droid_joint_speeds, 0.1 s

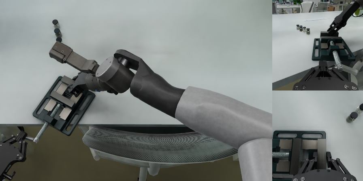R joints 77 1 -97 -61 79 39 3, 500 192 46, 26 56 -78, 90 -43 0, 21. L joints 39 20 -22 -99 -30 -21 -46, 341 319 41, 90 -44 -4, -44 -90 -1, 0. Camera 146 -6 867, 38 1 -93, 3 -100 0

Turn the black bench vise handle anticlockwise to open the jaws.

[0.00, 0.00, 0.00, 0.00, 0.00, 0.00, 0.00, 0.80, -0.14, -0.15, 0.21, 0.41, 0.17, -0.37, -0.03, 1.00]
